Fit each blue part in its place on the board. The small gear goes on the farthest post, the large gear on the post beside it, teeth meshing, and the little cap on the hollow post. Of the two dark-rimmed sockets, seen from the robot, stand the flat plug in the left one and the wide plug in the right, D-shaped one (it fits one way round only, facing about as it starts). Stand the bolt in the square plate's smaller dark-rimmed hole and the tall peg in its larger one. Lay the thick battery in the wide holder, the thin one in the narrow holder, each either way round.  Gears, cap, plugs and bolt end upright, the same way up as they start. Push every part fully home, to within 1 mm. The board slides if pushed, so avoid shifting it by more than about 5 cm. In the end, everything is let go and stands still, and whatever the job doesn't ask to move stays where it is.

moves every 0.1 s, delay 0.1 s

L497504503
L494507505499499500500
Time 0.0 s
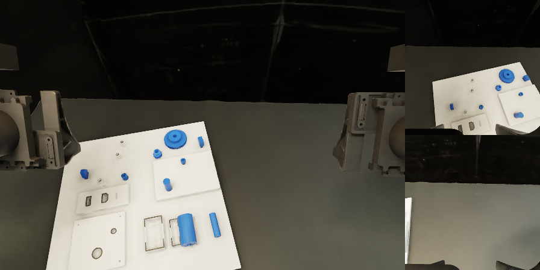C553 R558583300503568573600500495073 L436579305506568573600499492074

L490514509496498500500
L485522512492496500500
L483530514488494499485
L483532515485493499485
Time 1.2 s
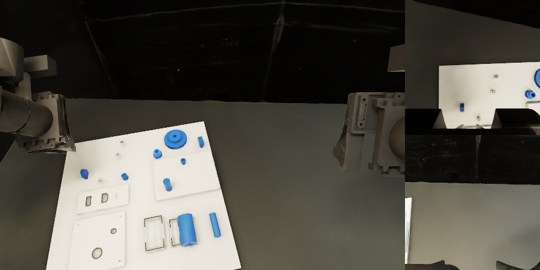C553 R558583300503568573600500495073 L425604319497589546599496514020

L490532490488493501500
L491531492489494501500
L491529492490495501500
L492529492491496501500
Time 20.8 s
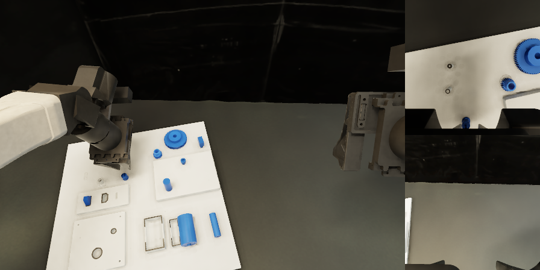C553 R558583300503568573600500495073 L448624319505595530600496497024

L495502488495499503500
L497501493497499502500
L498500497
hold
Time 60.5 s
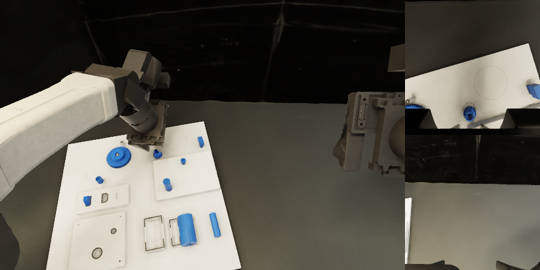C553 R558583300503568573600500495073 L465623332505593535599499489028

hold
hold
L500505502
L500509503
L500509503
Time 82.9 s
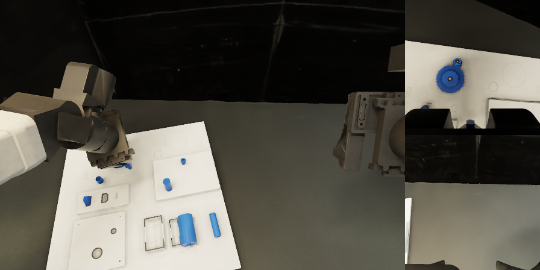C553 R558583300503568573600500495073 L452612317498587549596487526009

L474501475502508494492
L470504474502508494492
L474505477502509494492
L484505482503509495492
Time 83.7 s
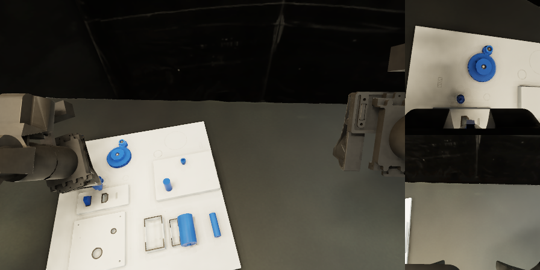C553 R558583300503568573600500495073 L436618307506588547596482522009

L503509495500505497492
L505509496499505497492
L505511495498504497492
L504514494497504497492
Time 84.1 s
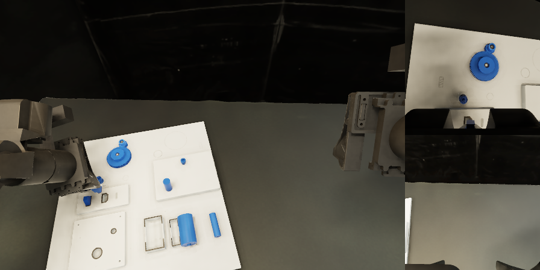C553 R558583300503568573600500495073 L436620306507588547596481521009

L504515493496504498492
L504516492496504498492
L504515492496504498492
L504512493497503497492
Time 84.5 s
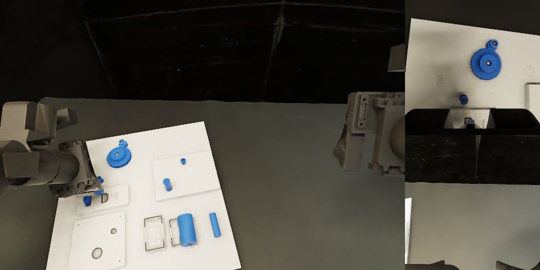C553 R558583300503568573600500495073 L436622306507589545596482521009

L504510493498503497492
L504508493498503497492
L504507494499503497492
L504507493499503497492
L504507493499503498492
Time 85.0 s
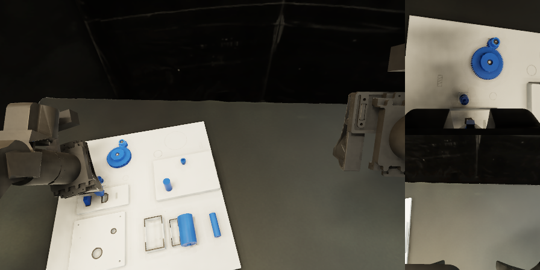C553 R558583300503568573600500495073 L436623306507590544596482521009

L503506494498503498492
L502503497
hold
hold
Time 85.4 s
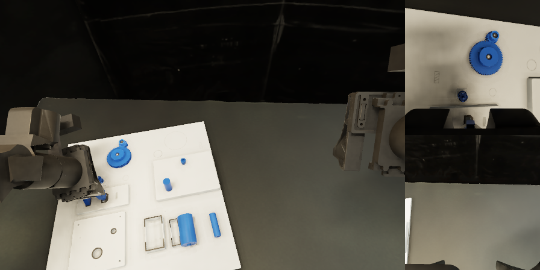C553 R558583300503568573600500495073 L437625305510590542596480519009

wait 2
L499502499
L499503499
L499504499
L500505498498500500492
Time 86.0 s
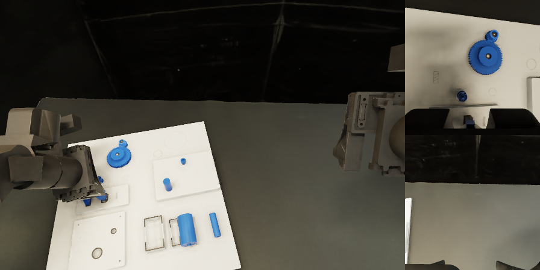C553 R558583300503568573600500495073 L437625304511590542596480518009

L500505499
L500504499
hold
hold
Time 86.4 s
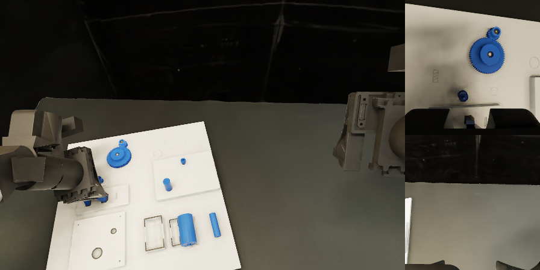C553 R558583300503568573600500495073 L437627304511591541596480519009

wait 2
L497500501500499500492
L494498502501498500492
L493498501
L494498501500498501492
L496498502
L495498502501498502492
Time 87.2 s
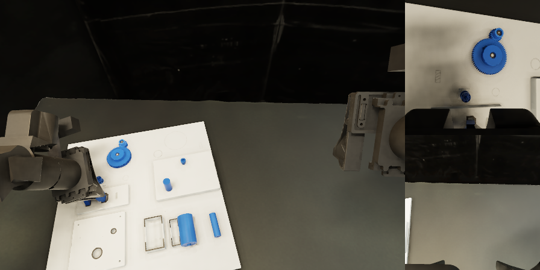C553 R558583300503568573600500495073 L436627304511591541596479520009

L495497504
L496497505502498502492
L496497506503499502492
L496496507503499502492
L497498505502499502492
L497500503
L497501502
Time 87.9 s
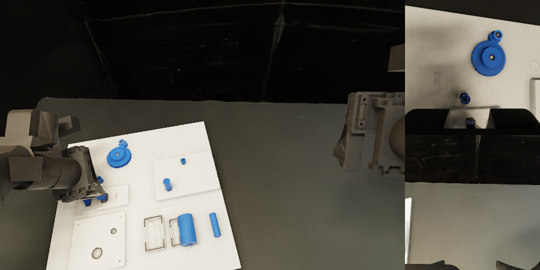C553 R558583300503568573600500495073 L436627305511590542596479519009

L497501502500499502492
L497503502
L497503501
L497501502
L497500502
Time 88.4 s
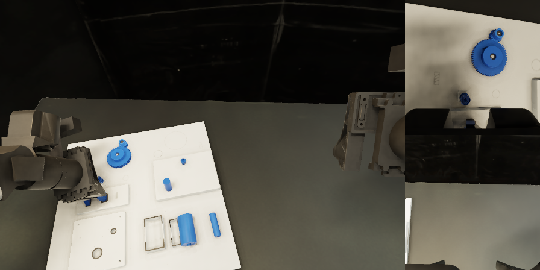C553 R558583300503568573600500495073 L436628305512591541596479519009

L497500502
L497500502
L497500502
L497500502
L497500502
L497500502
L498500502
L497500502
L497500502
L497500502
L498499502
L499499501502499507492
L500499500505500514492
L500499499507499519492
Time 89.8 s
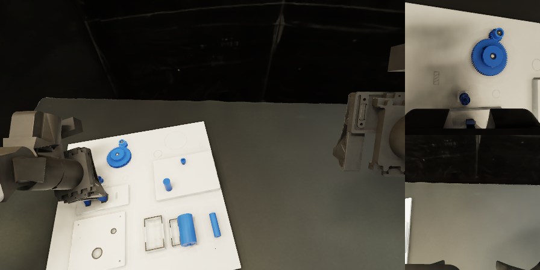C553 R558583300503568573600500495073 L436628305510591541596481519009

L500497499508499521492
L499496499506499514492
L498496499503498507492
L499498499
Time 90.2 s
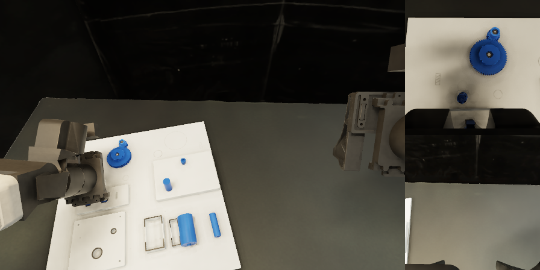C553 R558583300503568573600500495073 L437629305493588547599499516009

L500500499
L500501499
L500503499
L500503499
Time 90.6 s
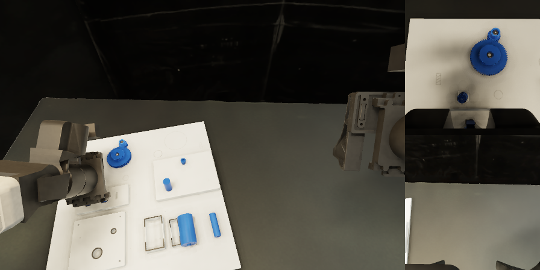C553 R558583300503568573600500495073 L437629305492587548599500517009

L500503499
L500503499
L500503499
L500503499
L500503499
L500503499
L500503499
L500503499
L500503499
L500503499
L500503499
L500503499
L500501499500499500517
L500500499500499500517
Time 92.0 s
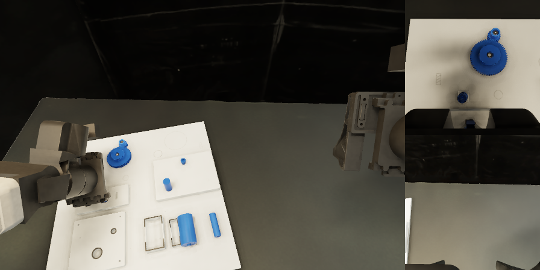C553 R558583300503568573600500495073 L437629305492587548599500517010

L500500499500499500517
L504500497
L506493496500501496500
L507485496501502496500
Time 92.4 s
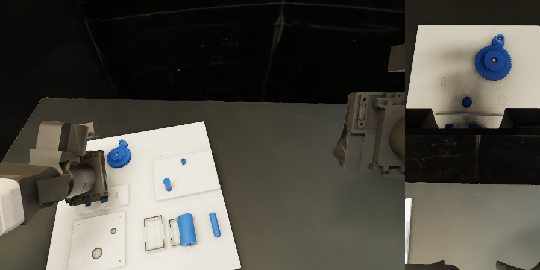C553 R558583300503568573600500495073 L435629306488585551598502519027

L507481497502502496500
L507477497502502495500
L509471496501502496500
L510466495499503496500
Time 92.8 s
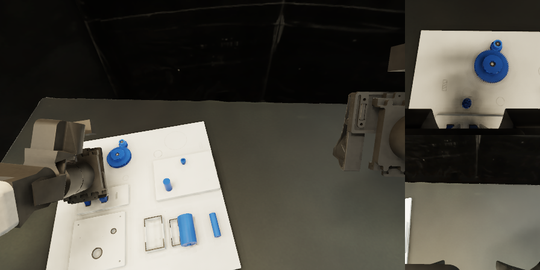C553 R558583300503568573600500495073 L435626307488584553598502519027

L523467500496506496500
L535470506494509496500
L534480502493509496500
L538492500490509496500
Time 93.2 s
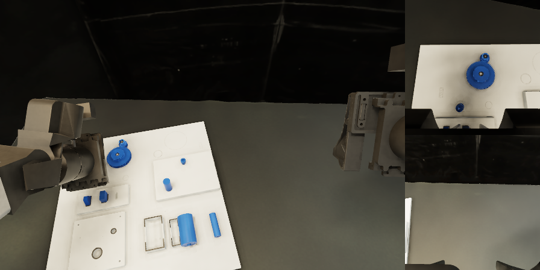C553 R558583300503568573600500495073 L440616311491582556599501515027

L538501496486509497500
L542500498486510497500
L548497502487512497500
L548495502487512497500
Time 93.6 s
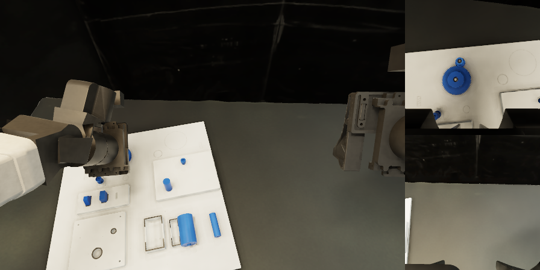C553 R558583300503568573600500495073 L451616315495586551600502506027

L547497502487511497500
L547499500486512497500
L548501498485512497500
L542501495486511496500
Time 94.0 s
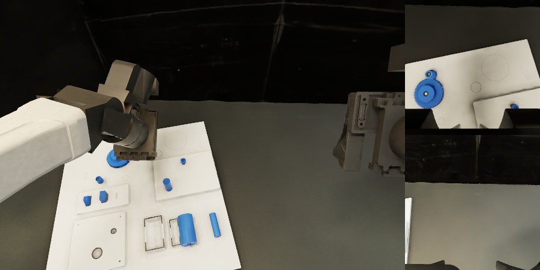C553 R558583300503568573600500495073 L464615322499588547600503496027

L538502493486510496500
L533503490486510497500
L530502491487509497500
L523502487489508497500
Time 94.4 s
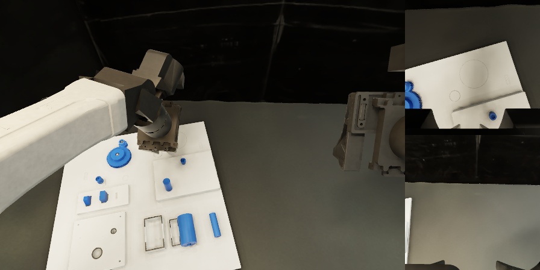C553 R558583300503568573600500495073 L474617326502590543599503489027

L519504484489507497500
L516505484489507498500
L517506487489507498500
L517507487490507497500
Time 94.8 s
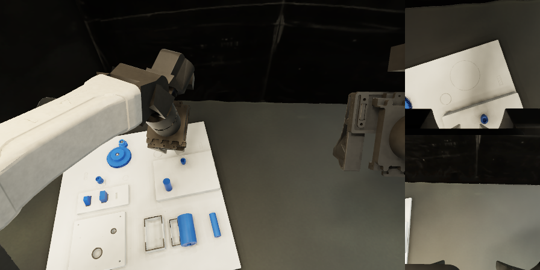C553 R558583300503568573600500495073 L477618327503592539599503486027

L516506486490507497500
L514503485491506497500
L513503486491505497500
L512504485491505497500
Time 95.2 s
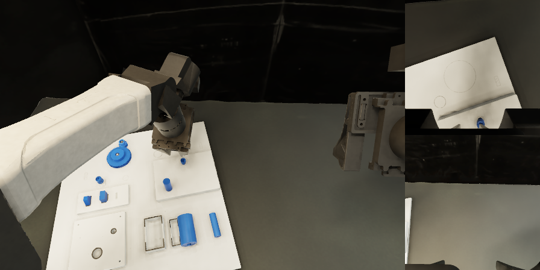C553 R558583300503568573600500495073 L479621327503593537599503484027

L511503485491505497500
L511502485491505497500
L511499486492505497500
L511497486493504497500
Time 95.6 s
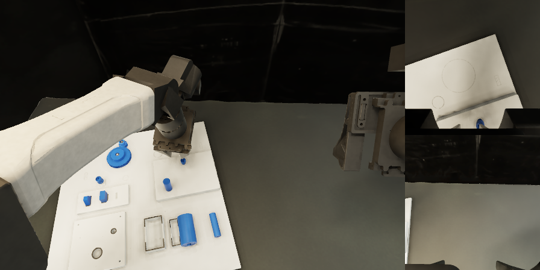C553 R558583300503568573600500495073 L479623327502594535599504484027

L511497486493504496500
L510497486493504496500
L509498487493504497500
L506500489495503498500
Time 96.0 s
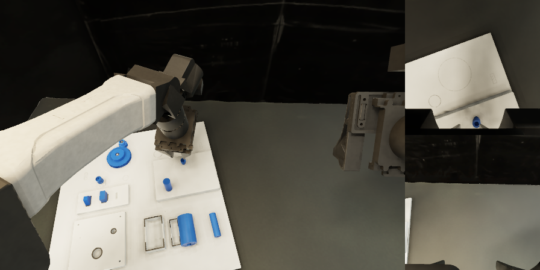C553 R558583300503568573600500495073 L481622326505594533598501482027

L502501492496502499500
L500502495
L498502498
L498501500
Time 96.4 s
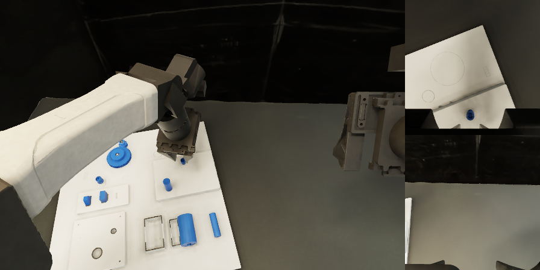C553 R558583300503568573600500495073 L482622323507596529598499480027

L498501502
L498501502
L499500502
L499500502
L499500502
L499501502
hold
L500505503
L500508504
L500509504
L501509505
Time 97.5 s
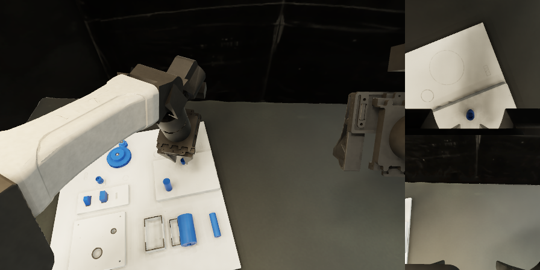C553 R558583300503568573600500495073 L482623323507596528598499479027

L502509506
L502510507
L501510506
L501509506
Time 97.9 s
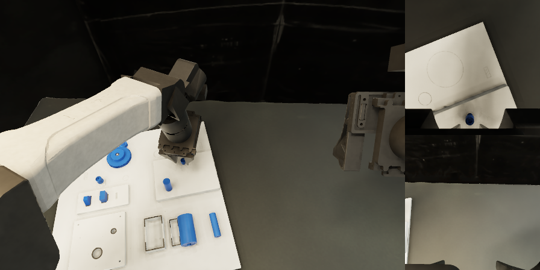C553 R558583300503568573600500495073 L483625324506596527598499479027

L501509506
L500507505
L500506504
L500504504
